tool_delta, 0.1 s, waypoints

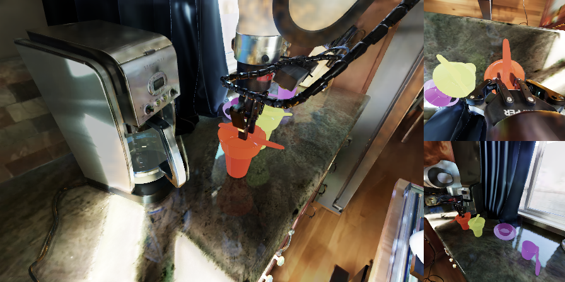R 86 281 416, 0 100 -1, -60 -1 -80, 32. Camera 426, 0 60 80, 100 0 0

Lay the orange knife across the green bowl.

R500499500500500500468
